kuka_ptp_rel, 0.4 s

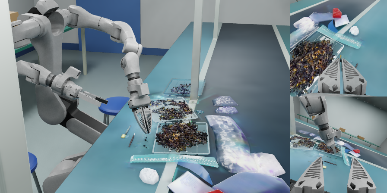R joints -155 5 5 -168 -20 -23 16, 370 -255 188, 94 1 -34, 12 -94 31, 119. L joints 7 3 90 -70 -99 48 26, 572 -236 66, 36 -43 -83, -78 -63 -1, 7. Camera 927 -1674 805, -23 90 -36, 97 25 0

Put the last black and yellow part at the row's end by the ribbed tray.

R: GRIP(119.2)
L: PTP_REL {A1 3.90, A2 -13.56, A3 1.04, A4 17.89, A5 6.84, A6 -5.08, A7 -5.11}
L: GRIP(0.0)
